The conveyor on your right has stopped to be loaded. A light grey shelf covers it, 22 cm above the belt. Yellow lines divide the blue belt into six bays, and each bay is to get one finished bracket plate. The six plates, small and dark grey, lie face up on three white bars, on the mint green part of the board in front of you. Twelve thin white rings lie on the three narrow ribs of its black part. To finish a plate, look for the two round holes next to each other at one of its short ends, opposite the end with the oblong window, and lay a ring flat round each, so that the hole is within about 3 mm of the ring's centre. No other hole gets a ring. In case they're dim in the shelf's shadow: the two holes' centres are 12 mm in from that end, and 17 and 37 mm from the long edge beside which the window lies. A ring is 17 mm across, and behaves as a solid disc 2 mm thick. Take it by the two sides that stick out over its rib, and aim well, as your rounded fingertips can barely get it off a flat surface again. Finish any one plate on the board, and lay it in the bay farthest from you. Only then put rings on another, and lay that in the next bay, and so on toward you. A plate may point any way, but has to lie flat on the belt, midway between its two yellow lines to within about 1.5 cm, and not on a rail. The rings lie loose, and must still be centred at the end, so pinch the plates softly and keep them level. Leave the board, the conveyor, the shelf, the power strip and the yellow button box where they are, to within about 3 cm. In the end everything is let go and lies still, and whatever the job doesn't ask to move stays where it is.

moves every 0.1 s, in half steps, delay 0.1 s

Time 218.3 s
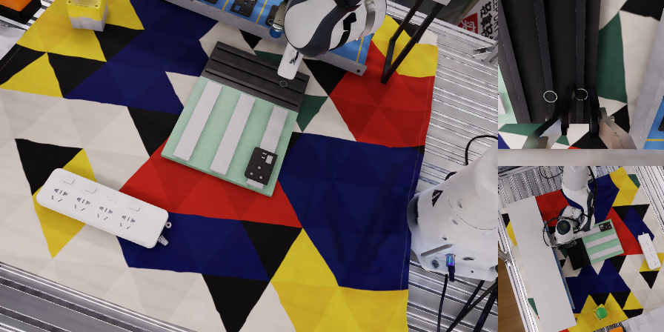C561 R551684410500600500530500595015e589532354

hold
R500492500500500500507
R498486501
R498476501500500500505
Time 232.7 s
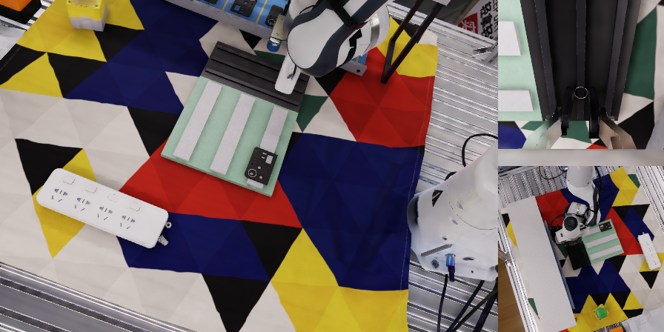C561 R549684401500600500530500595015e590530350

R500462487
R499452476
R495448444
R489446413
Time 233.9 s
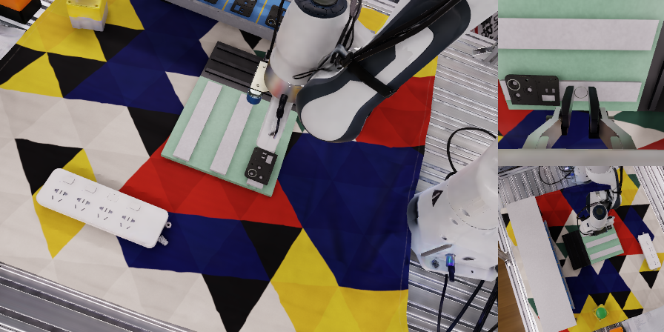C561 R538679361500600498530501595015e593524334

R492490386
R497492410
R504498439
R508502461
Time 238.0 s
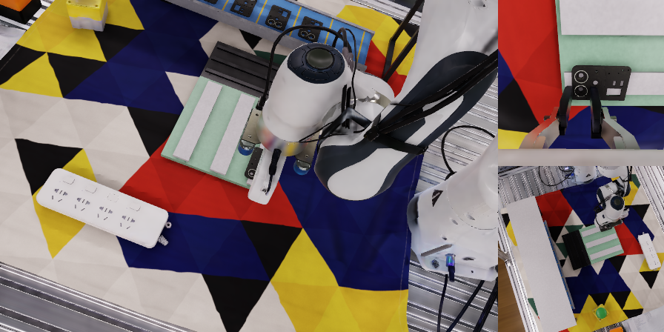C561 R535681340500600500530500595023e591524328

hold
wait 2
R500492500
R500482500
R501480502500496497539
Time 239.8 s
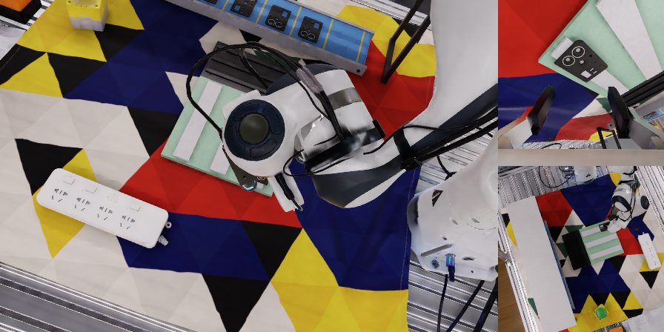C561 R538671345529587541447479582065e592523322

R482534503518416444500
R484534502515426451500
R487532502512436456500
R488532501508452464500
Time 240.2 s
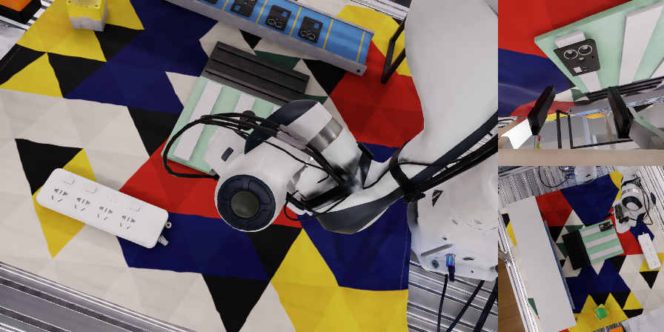C561 R537671346527573562415487552065e585526319

R491530502504464469500
R490528500502474476500
R492528499500482480500
R492530496498488484500
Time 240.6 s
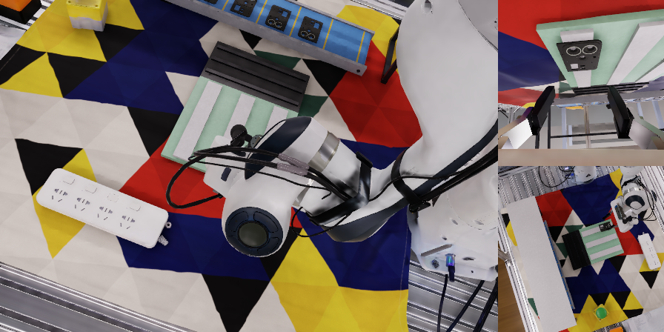C561 R537671348523568570407493536065e583527317

R494532495496492485500
R494532492496492488500
R494532492496494488500
R497532492497496490500
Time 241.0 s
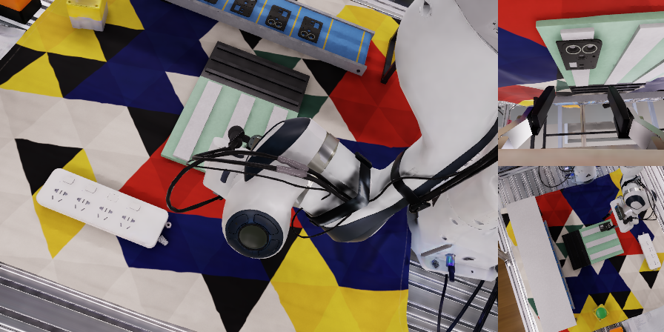C561 R536671348522567571406496533065e582528317

R498528494497498492500
R502520496
R503512498
hold
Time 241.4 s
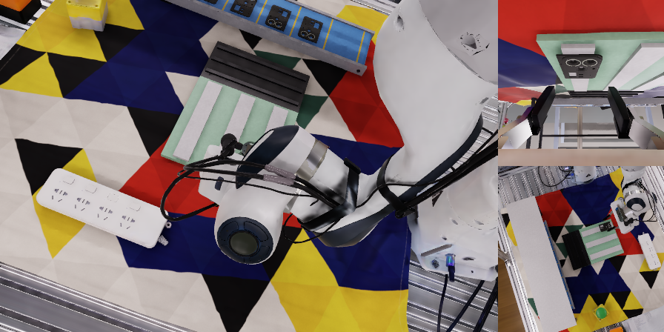C561 R535675347524566571405500532065e578530317

R503496498
R502492499
R503492500
R503492500
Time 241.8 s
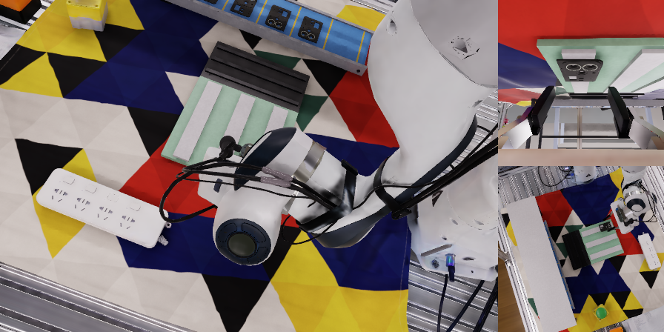C561 R535676347524567571405500532065e577531317

R503492500
R503490500
R504492502
R506492501
R508494501
R510498500
R510500500
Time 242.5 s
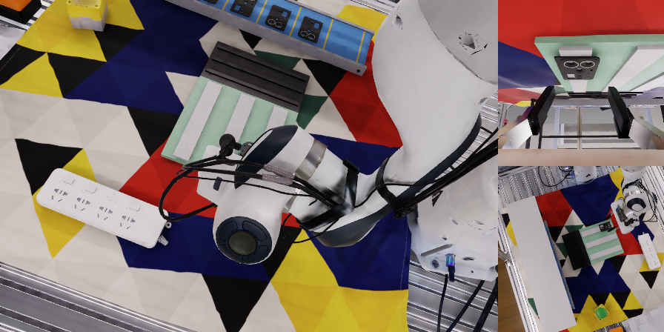C561 R535675347523567571405499532065e578530317

R507502500
hold
hold
hold
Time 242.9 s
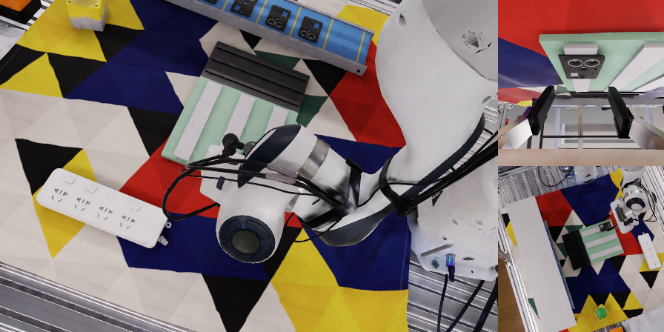C561 R536675347524567570405500532065e579530317

hold
R498508504
R500516510
R500528510
R501538512
R500542510
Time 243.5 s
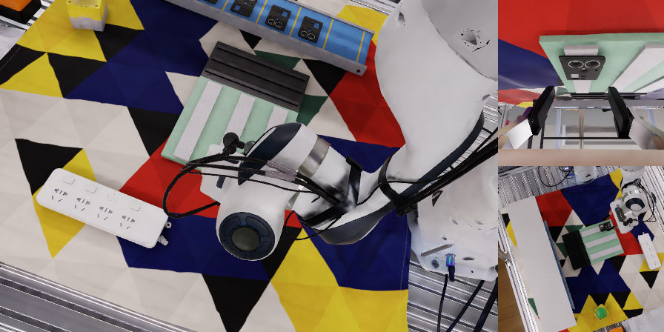C561 R536676347524568569406500533065e579530317

R497544510
R494538509
R492532509506496501500
R487526510506496501500
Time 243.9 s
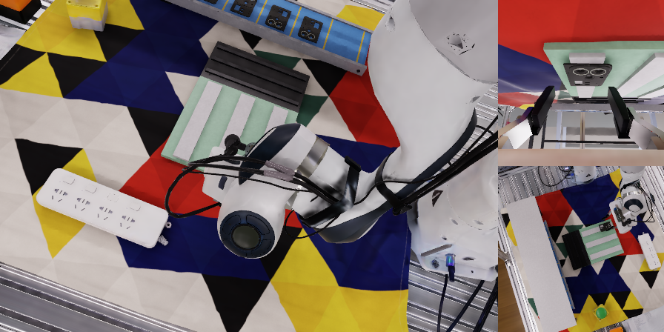C561 R538678347525569568406502533065e577531317

R484522509507496502500
R484522509507496502500
R484524509507496502500
R486524508505498504500
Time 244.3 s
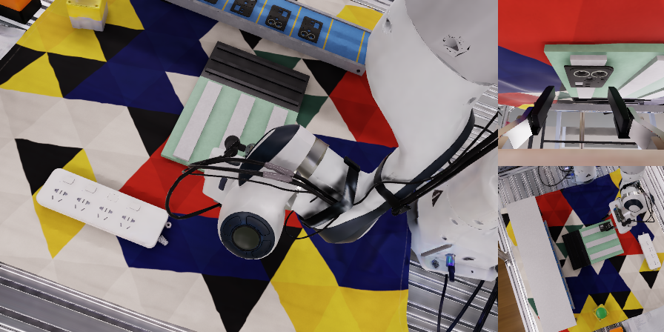C561 R538679348525568569405502532065e576531317

R489522506
R491516504
R491510504
R492506503
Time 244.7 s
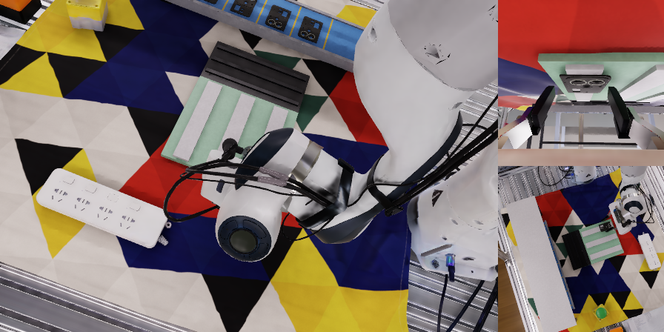C561 R537681348525568569405501532065e574533317

R492506503
R494506502
R496506501
R498504501
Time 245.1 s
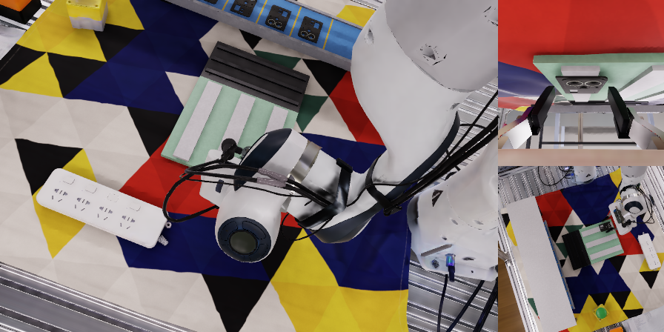C561 R536682349524567570405500532065e573533317

hold
hold
hold
hold
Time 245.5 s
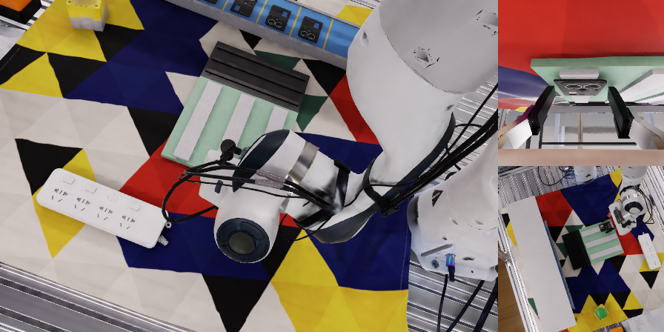C561 R536682349524567570405500532065e573534317

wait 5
R500498497500500500495
R500498497500500500495
R500498497500500500494
R502498499500500500494
R500498500500500500494
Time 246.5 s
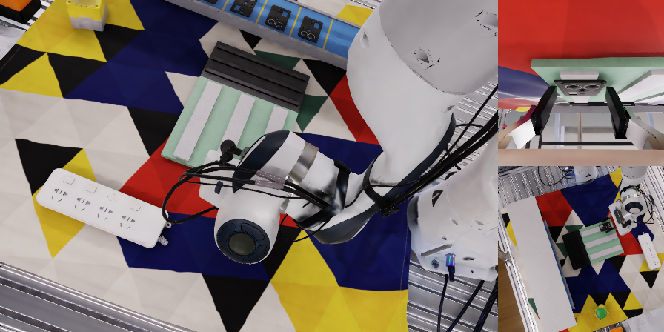C561 R536682348523567570405500532059e573534317

R501498502500500500494
R501498502500500500494
R501498502500500500494
R502498499500500500494
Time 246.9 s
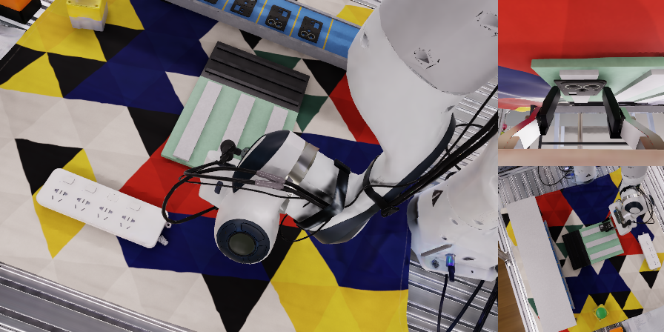C561 R536682349523567570405500532051e573534317

R502498499500500500494
R502498499500500500495
R502498499500500500495
R502498499500500500507
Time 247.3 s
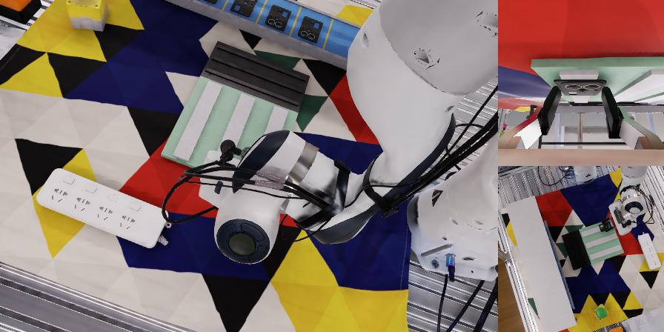C561 R536682349523567570405500532049e573534317

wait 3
R501492502
R501488502
R504468505
R506448508
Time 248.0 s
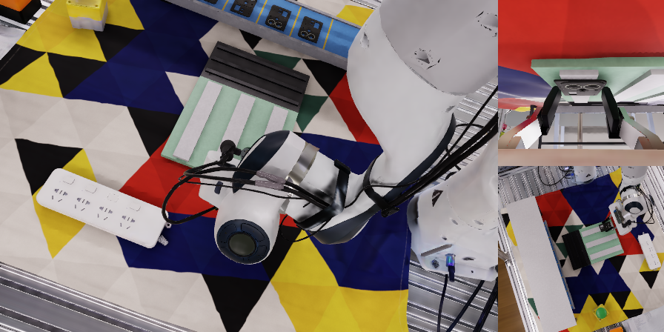C561 R536682348523567570405500532049e573533317

R521436532
R540432553
R565442589
R582456618
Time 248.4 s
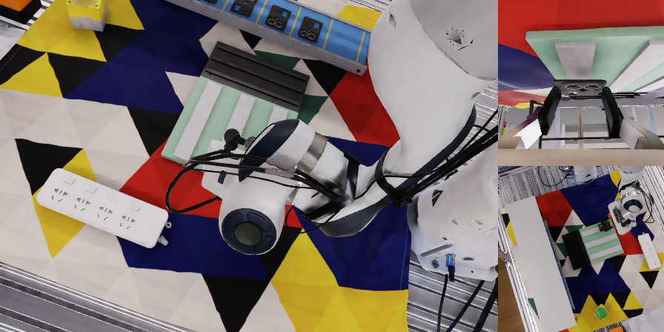C561 R537676352523566571405498532049e578530318

R595472639
R600484645495498496500
R600486645494498495500
R596486640495498496500
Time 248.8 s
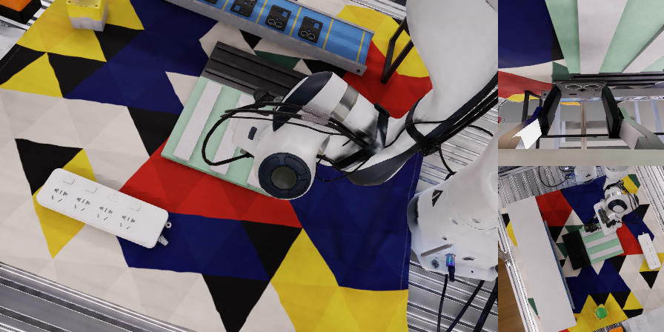C561 R549672373523565572405498532049e587525325

R592484638493498498500
R591484640494498499500
R591484640
R592482641
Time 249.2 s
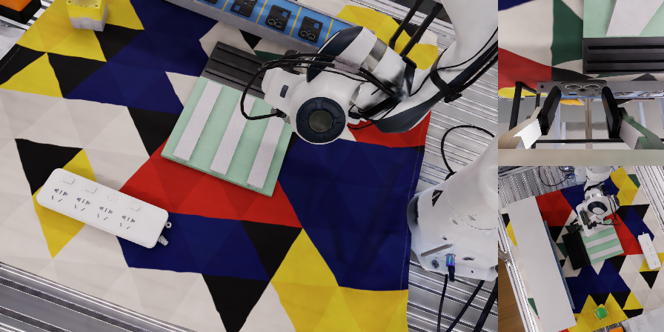C561 R563671394523566572405499532049e593524333

R590486642
R585488646
R573492643
R566500641
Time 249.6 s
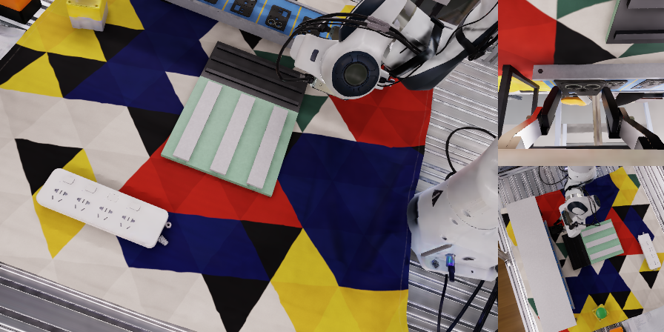C561 R577670414523567571405498532049e598523341

R553514623
R542530606498496494500
R528544579498496494500
R519552561498498494500
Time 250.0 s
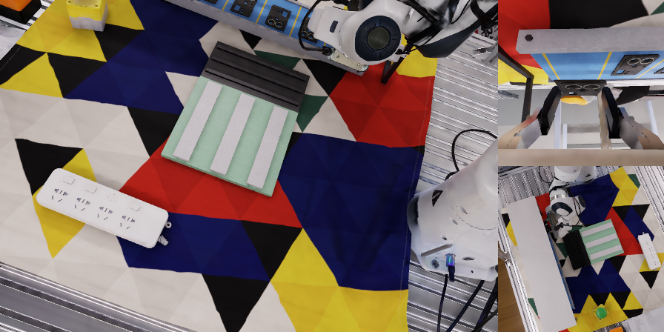C561 R585668430522567571405498531049e599525346

R510554540
R505550529
R501542522
R499534518
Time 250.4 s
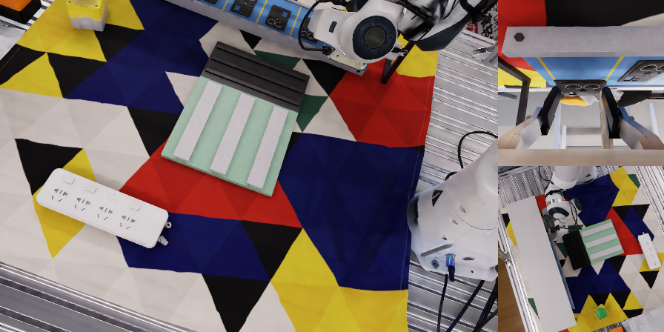C561 R588673434523567570405500531049e593529351

R499526518
R499520518
R500516517
R500516517
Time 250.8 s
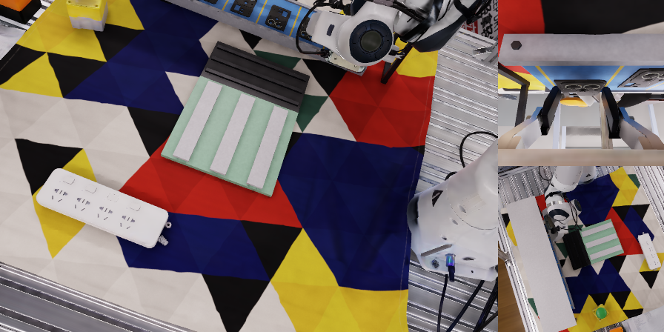C561 R587675434523567571405500531049e591530352

R499516516
R501516514
R500512510
R499508506
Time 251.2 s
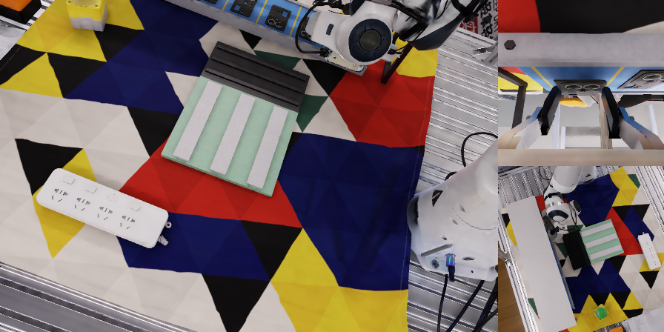C561 R587676436523567570405500531049e590531353

hold
hold
R500496497
R500494497
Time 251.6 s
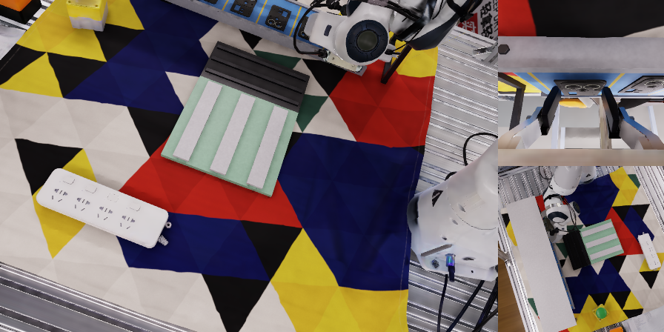C561 R587678437523567570405501531049e589532354

R500494497
R500494497
R500494497
R500494497
R500494497
R500494497
R500494497501500502522
R500494497501500502522
R500494497501500502513
R502494496
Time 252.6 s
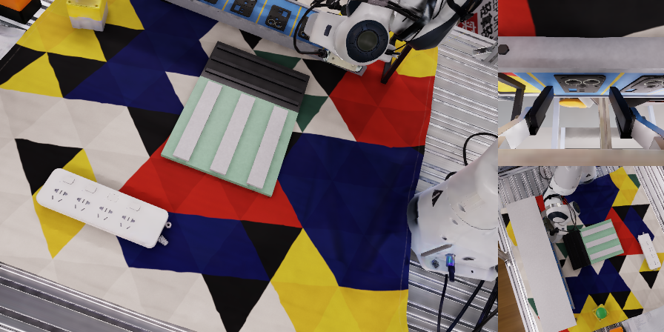C561 R587677437523567570405500531070e589532354

R502494496
R503496498
R503498498
R502488499
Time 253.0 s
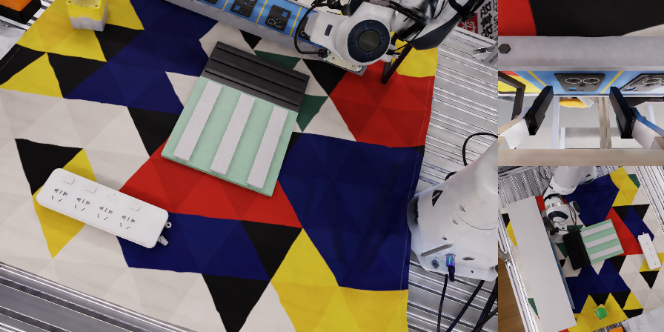C561 R587677436522567570405500531070e590532354

R502478499
R496456485
R493438470
R478434434
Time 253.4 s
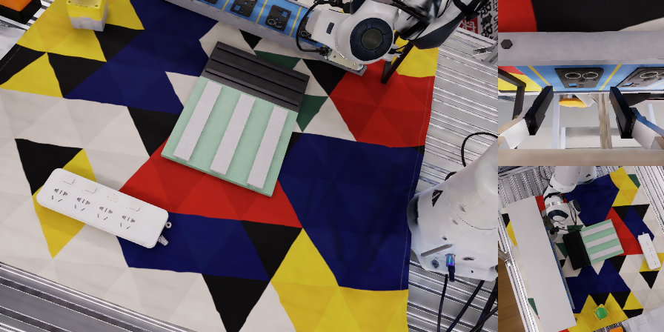C561 R587674435521567571405498531070e592530352

R465438404
R442454383
R426470375
R419482396500500493500
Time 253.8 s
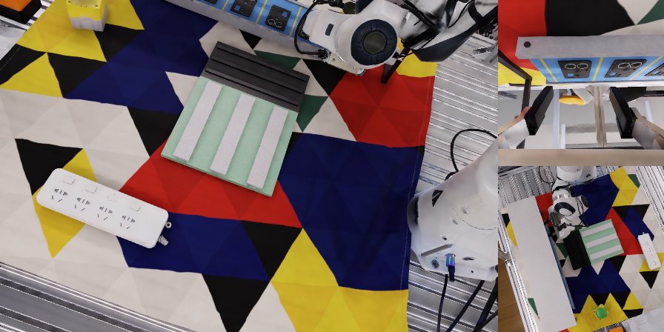C561 R580667424521567571405497531070e600524343

R422490421500500493500
R438492451500502493500
R454494472498502491500
R471494485498504491500
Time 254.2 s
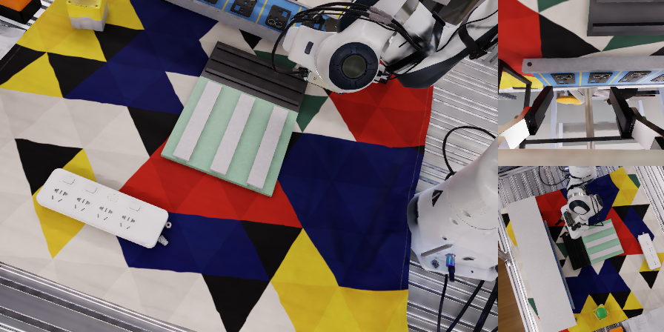C561 R569665411520567572404497529070e602521337

R478494494498504494500
R484494499498504494500
R487496502498502494500
R488496501498502494500
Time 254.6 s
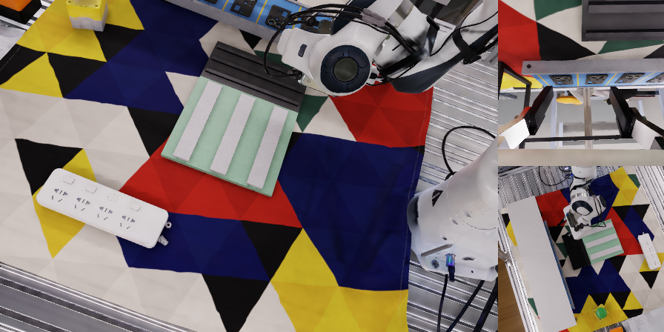C561 R567665409520567571405497530070e601521337

R488496501498502494500
R488496501498502494500
R488496501498502494500
R491498502
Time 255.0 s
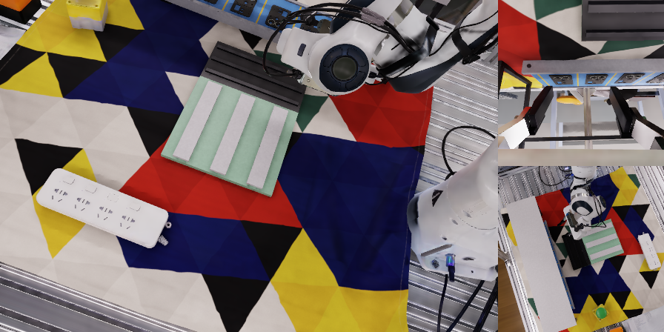C561 R567664409521567571405498530070e601521337

R493500500
hold
R503504500
R503504500
